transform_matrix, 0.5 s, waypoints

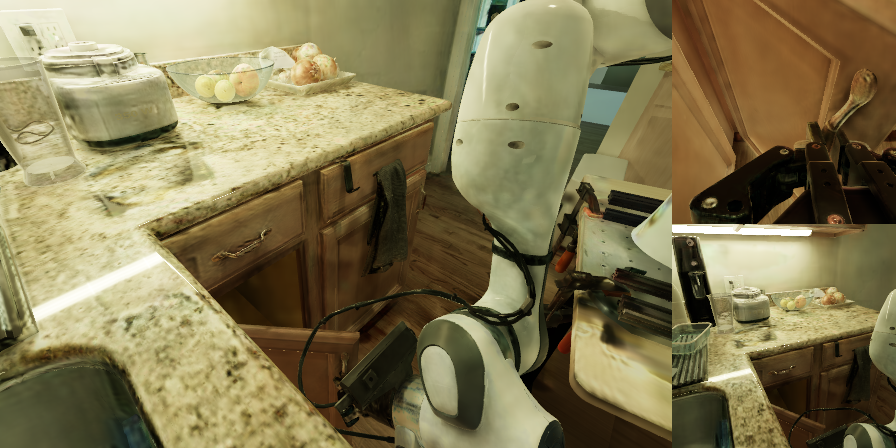R 429 413 -314, 77 -15 -62, -20 -98 -2, 11. Camera 276 675 261, 44 -68 -59, -84 -54 0
matrix: 0.600 -0.203 0.773 0.429 -0.145 -0.979 -0.145 0.413 0.787 -0.025 -0.617 -0.314; gripper: 0.011

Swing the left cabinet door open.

matrix: 0.602 -0.203 0.772 0.401 -0.126 -0.979 -0.160 0.483 0.788 -0.001 -0.615 -0.314; gripper: 0.000
